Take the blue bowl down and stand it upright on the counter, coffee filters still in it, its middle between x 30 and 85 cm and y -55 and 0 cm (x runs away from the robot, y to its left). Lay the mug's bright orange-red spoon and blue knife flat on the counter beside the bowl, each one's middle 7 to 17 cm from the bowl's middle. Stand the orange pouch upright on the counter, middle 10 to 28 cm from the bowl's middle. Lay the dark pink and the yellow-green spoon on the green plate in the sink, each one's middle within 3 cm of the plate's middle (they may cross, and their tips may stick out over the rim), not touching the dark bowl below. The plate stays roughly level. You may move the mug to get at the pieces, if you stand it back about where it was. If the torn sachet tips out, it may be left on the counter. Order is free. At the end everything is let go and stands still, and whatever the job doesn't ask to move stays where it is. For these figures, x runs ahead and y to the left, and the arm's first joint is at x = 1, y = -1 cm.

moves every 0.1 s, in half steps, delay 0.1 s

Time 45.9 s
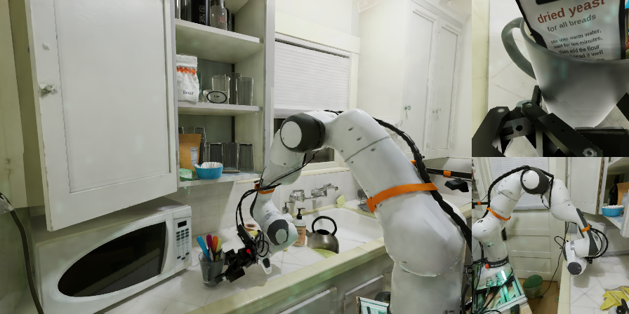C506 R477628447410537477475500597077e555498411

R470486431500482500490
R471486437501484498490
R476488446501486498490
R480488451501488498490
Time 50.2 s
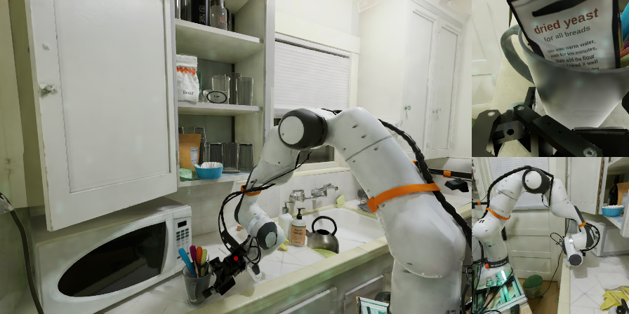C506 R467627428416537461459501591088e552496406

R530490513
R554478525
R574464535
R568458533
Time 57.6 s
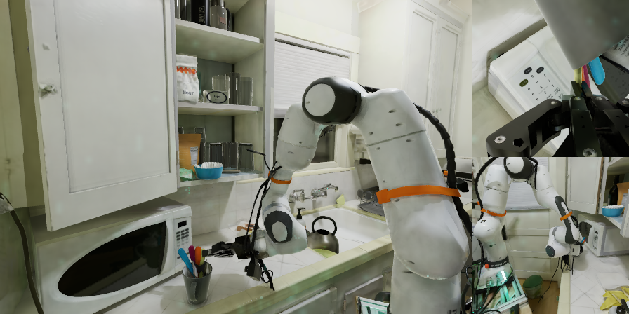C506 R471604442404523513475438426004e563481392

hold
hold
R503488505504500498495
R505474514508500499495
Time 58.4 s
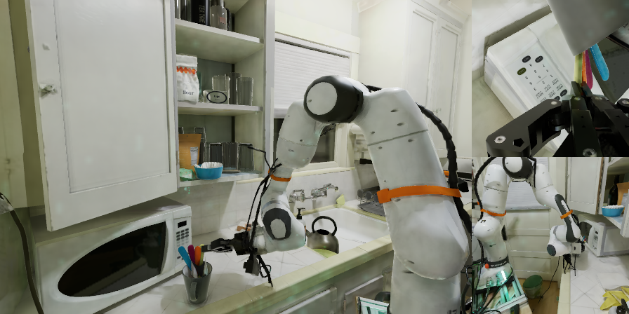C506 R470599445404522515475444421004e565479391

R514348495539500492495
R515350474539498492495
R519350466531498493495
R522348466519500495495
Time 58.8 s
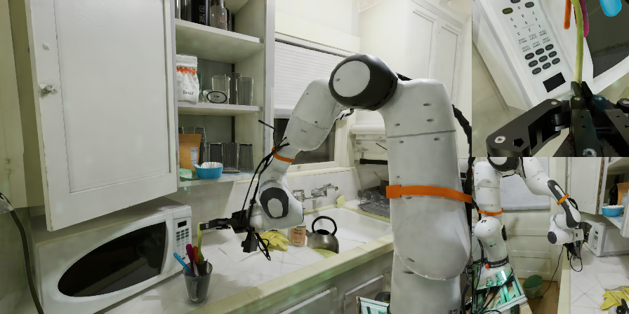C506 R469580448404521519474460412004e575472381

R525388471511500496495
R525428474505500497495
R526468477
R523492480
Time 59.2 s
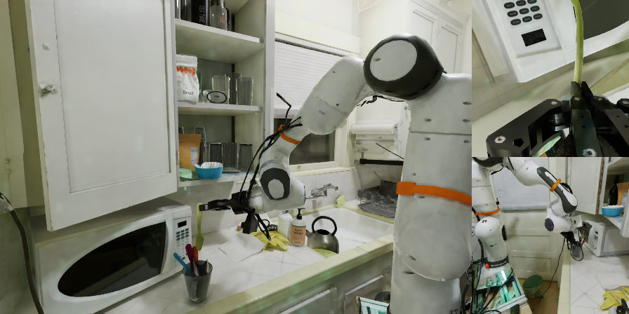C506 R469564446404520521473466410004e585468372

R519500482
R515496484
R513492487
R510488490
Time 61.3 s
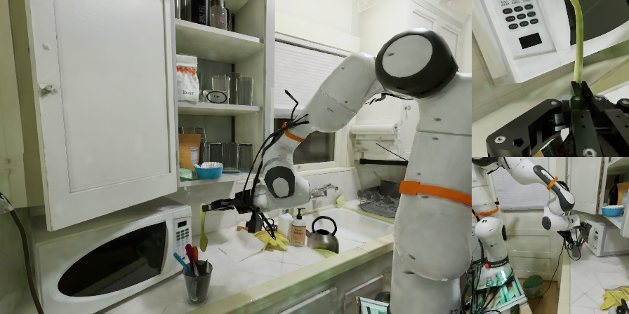C506 R472564444405523520473466410004e589468369

R498496503
R499498502
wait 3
R518496506496502499495
R536492513490504497495
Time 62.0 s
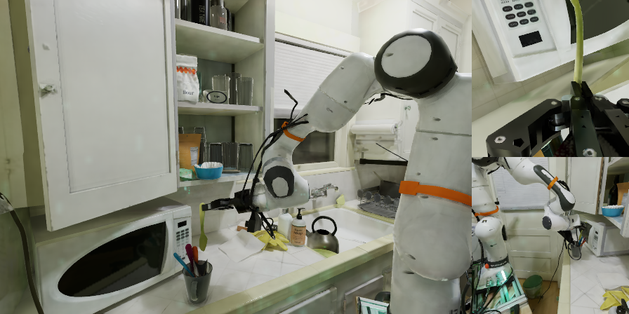C506 R472564444405522520473466410004e589468369

R564488522482510494495
R587480528476514491495
R603472527473516489495
R589472516479514491495
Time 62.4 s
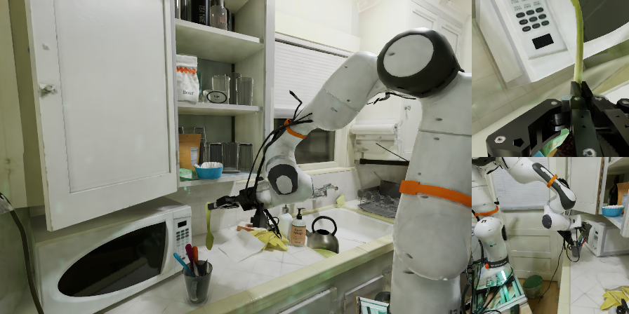C506 R478564449406528521469459414004e591468368

R593476512478516493495
R594484510476518491495
R604490513475520490495
R585490508481516492495
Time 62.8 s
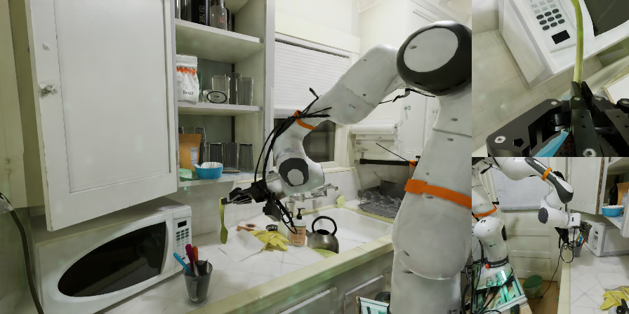C506 R490561453410535525460452422004e598467363

R587494509481518492495
R590500512479520491495
R600506515477524490495
R579502509482520494495
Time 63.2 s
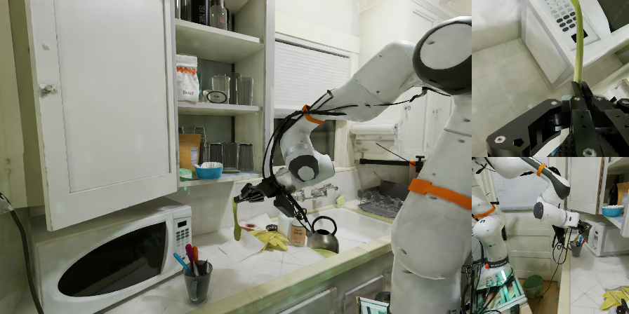C506 R501561458414543528451447431004e603467359

R579504509485522493495
R585510511483524492495
R594514516480526490495
R602516519479528488495
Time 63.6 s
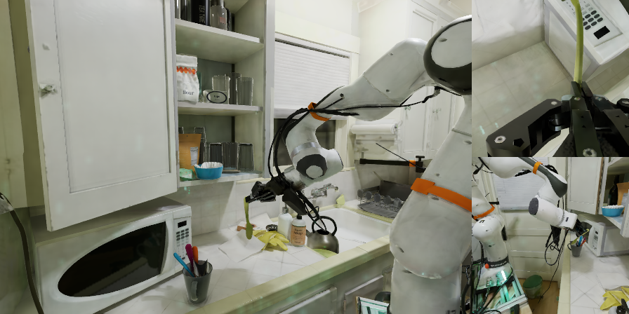C506 R512563462420550534441444442004e607468356

R604518520479530488495
R602520519480530490495
R600522518480530490495
R600526518480532490495
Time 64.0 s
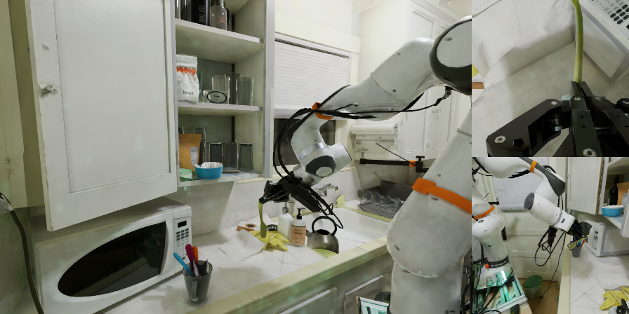C506 R526565467429559539429444457004e608468354

R598526518480532490495
R596526517480532490495
R598526518480532490495
R595528518483532489495
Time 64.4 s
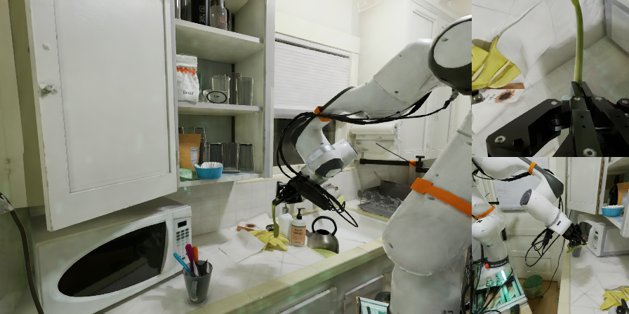C506 R540569472440567543420445474004e608468353

R594530520481532488495
R594534520480532487495
R590536522481532485495
R591538523480532487495
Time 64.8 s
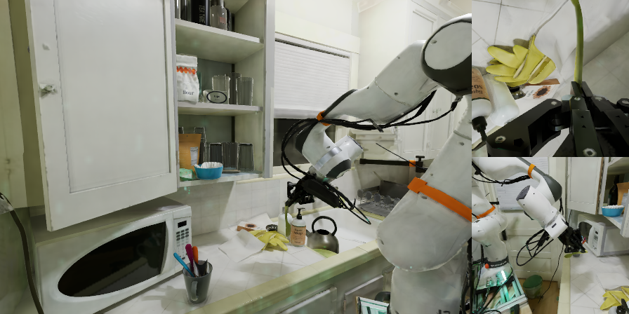C506 R554572477451574545415449491004e606468352

R589538526480532487495
R587536528480532487495
R585536534481532488495
R583536537480532490495
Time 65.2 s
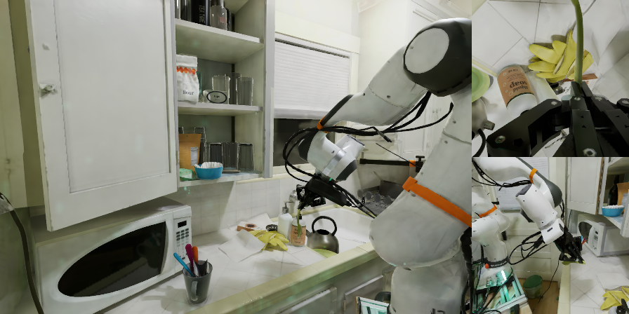C506 R568577481464582545411455510004e601468354

R579536539479532491495
R578540540479532491495
R576542542478532493495
R573542540479532494495
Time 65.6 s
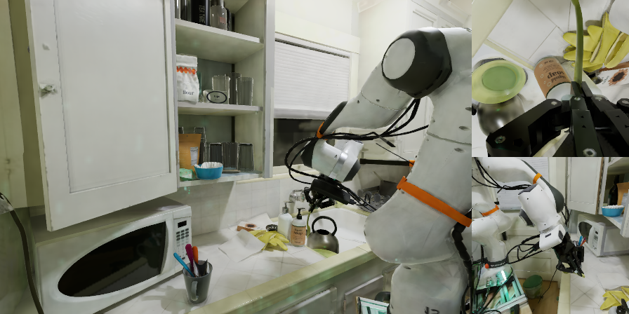C506 R581581486476587542412463528004e597467361

R572542541478532496495
R572544541478532496495
R568542540480532497495
R568544543478532498495
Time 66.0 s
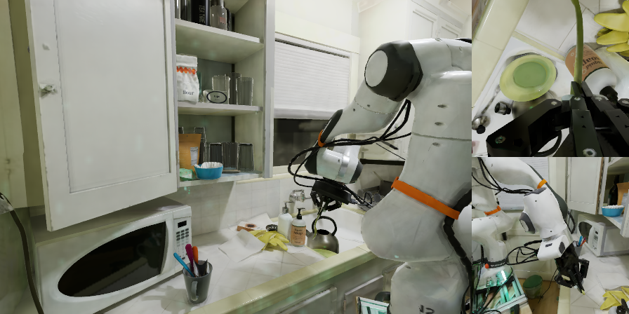C506 R593587492487592537416470545004e595468371

R567546545478534498495
R564544545478532498495
R564546548478534498495
R566548549478536498495
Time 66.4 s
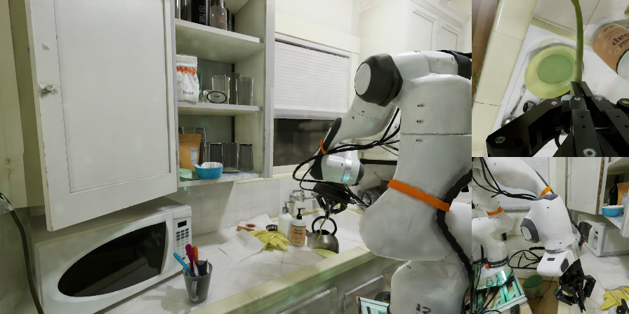C506 R602593497494595532423475559004e596469380

R564546548480534500495
R566548549480534500495
R567550550480536500495
R564546548480534500495
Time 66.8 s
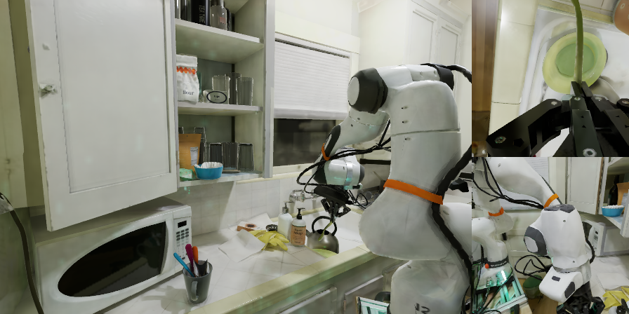C506 R612601505500597523436482575004e598474394

R563550549480536500495
R563550552480538500495
R554546548480534500495
R553548552480536500495
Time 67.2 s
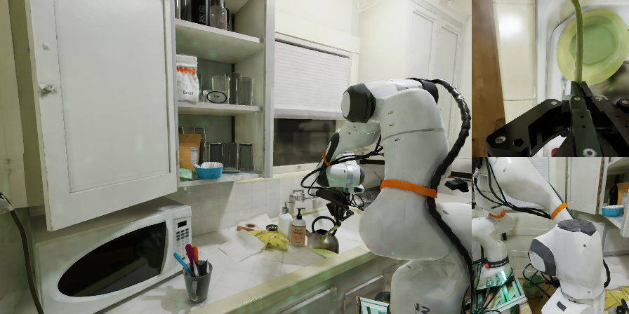C506 R622608511504599515451489587004e600480405

R551552555479538501495
R541544548482532501495
R538550552480536502495
R535554556479542507495
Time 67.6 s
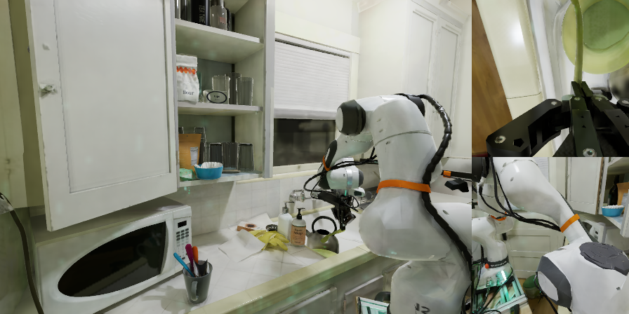C506 R630616517505600505467497594004e601488416

R523540546484532508495
R510544549484536510495
R499548550483540515495
R485558552484546520495
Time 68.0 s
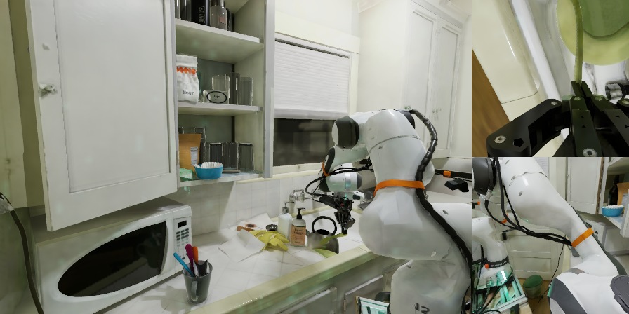C506 R634623522504600496485504599004e603498425

R474568556483550525495
R472580549487542523495
R473584545490534520495
R473580537492524517495
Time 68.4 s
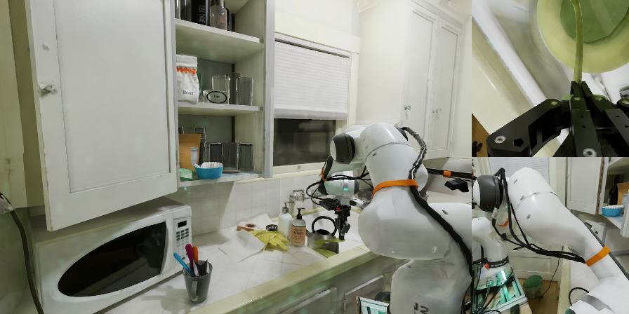C506 R633634527494599489506511599004e605511433

R475556531495518513495
R477542526497512513495
R480528520500508510495
R482522516500504510495
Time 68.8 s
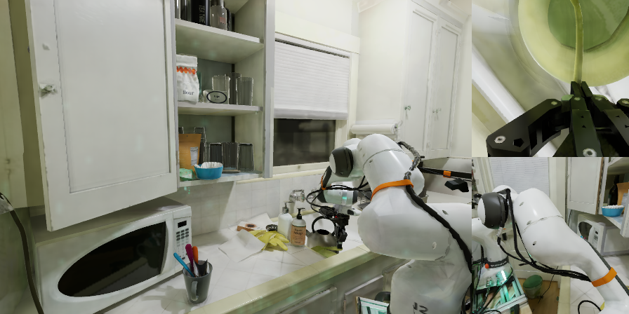C506 R632646529491599488514514598004e607521438

R482518514500504510495
R480512515501502508495
R482510514501502508495
R483508515501502508495
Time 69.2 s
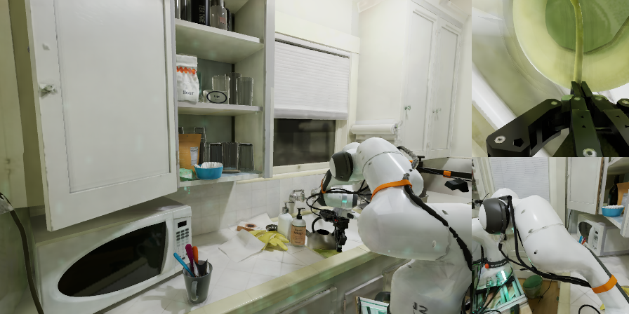C506 R632650529490599487514515598004e608525439

R483508515501502508495
R483510515502502507495
R483508515502504507495
R483502515502504507495
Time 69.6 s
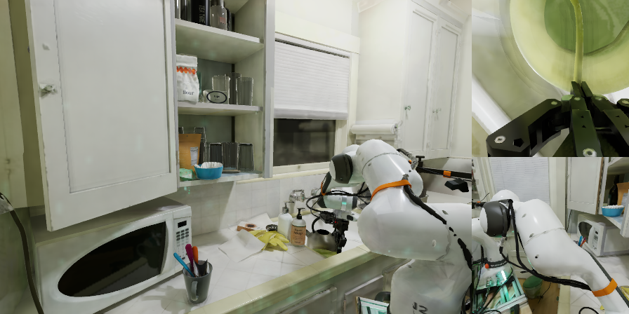C506 R632652529490599486514515598004e608527439

R483498515504504508495
R484494518504502508495
R485492516504502508495
R485492516504502508495
R483492515502502507495
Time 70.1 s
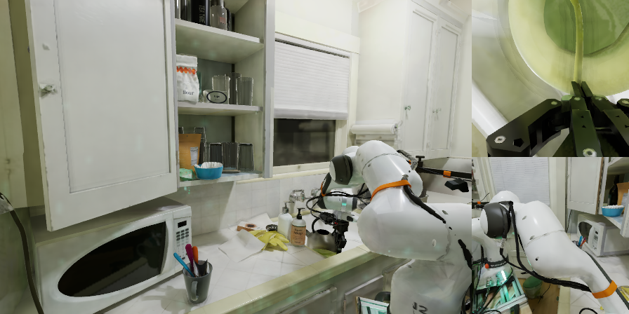C506 R632653529489598486514515598004e608528440

R486494512502502507495
R489496507
R494498501
hold
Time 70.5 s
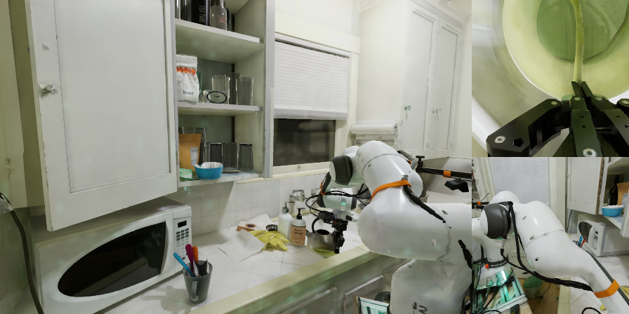C506 R630652532487598488516514598004e608528440

R501500496
hold
hold
hold
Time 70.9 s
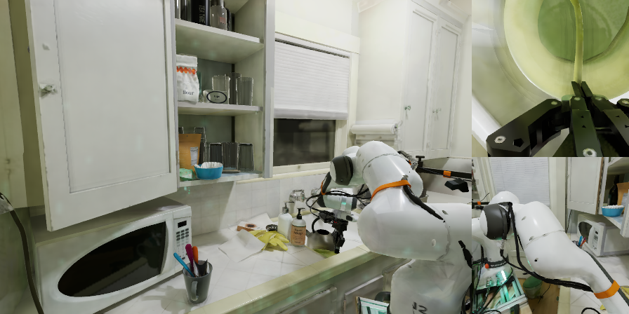C506 R630652531486598488515514598004e608528440

hold
R498498499500500500522
R500500500500500500522
R500500500500500500520
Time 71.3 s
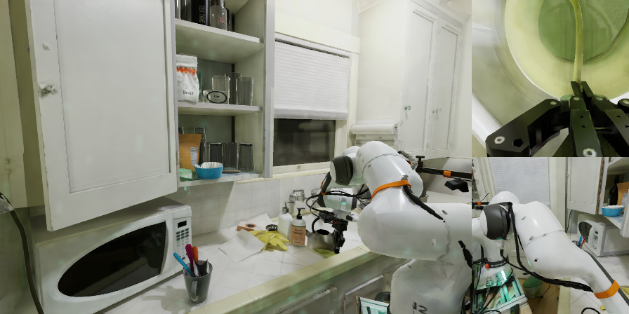C506 R630652531486598488515514598010e608528440

R500500500500500500511
hold
hold
hold
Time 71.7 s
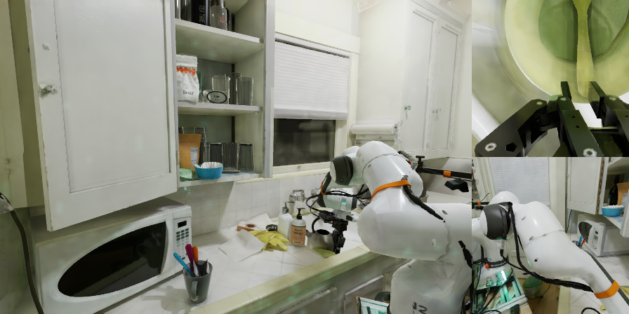C506 R630652531486598488515514598026e608528440

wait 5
R500480500
R500460500
R493416492501494498500
R486374482501488498500
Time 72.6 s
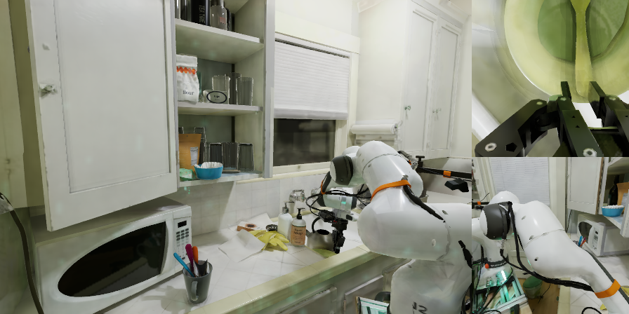C506 R630651532486598488515514598026e608527439

R466354458503474500500
R449348432504462501500
R435360408506452499500
R427372392504448498500
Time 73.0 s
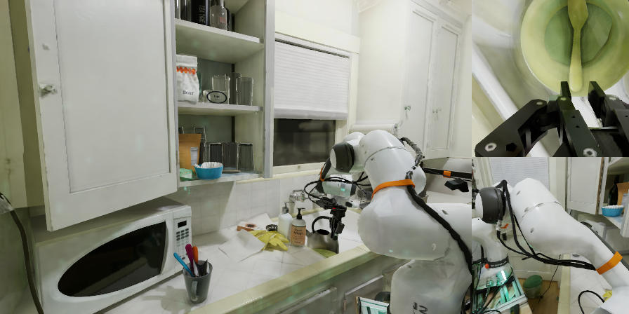C506 R626632532484598490502510599026e606515435

R426382384507446498500
R428388385507444498500
R429392386511444499500
R431396390514444498500
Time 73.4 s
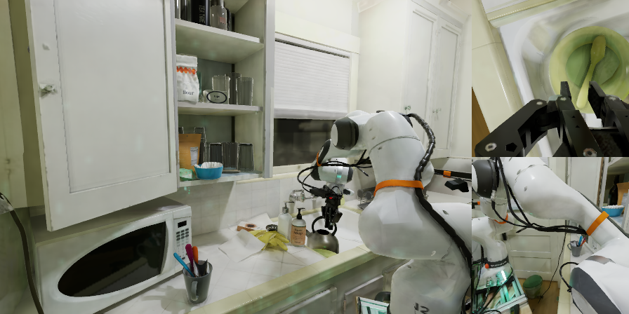C506 R614615522484598489475507597026e602497424

R430400392516446500500
R429406393518446499500
R426416396522448502500
R424424400523448503500
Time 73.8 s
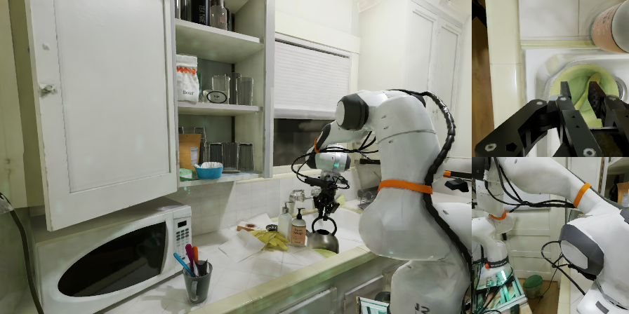C506 R602599511482598491450499586026e599483410

R424438405523454506500
R424450412525458510500
R437464425523468510500
R437476431524470511500
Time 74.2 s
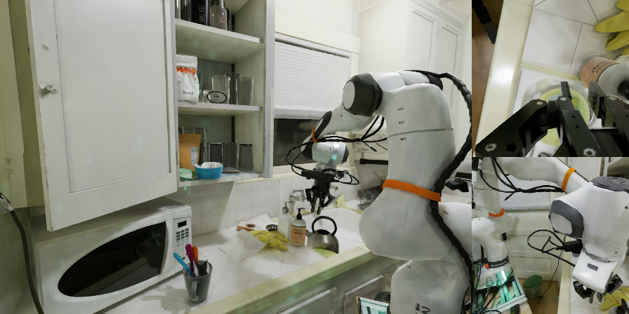C506 R591589503479598495432489573026e597475397

R433482433526470513500
R443488440523476510500
R437492438523474513500
R431492439525472514500
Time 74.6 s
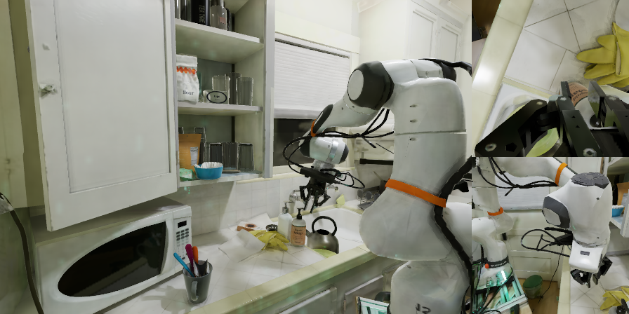C506 R579585496470595501422475558026e595471387

R445496447521476512500
R442500444523474510500
R438502443524472511500
R450504451521478509500
